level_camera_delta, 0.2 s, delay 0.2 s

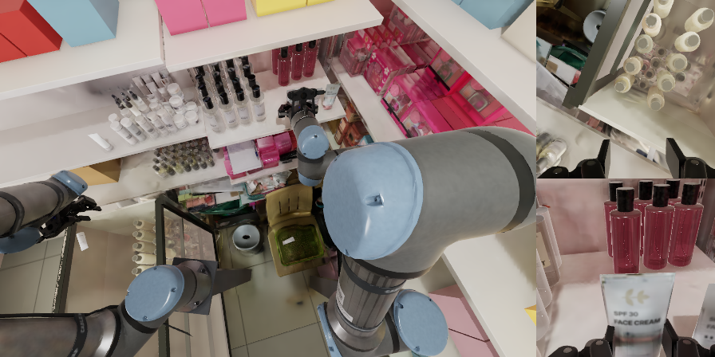R 65 569 569, -9 43 90, 100 1 10, 43. L -727 727 198, 7 99 15, -74 15 -66, 51. Camera 650, -5 91 41, 100 6 0

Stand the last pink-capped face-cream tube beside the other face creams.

R501503503499500500461 L349562451507515519500
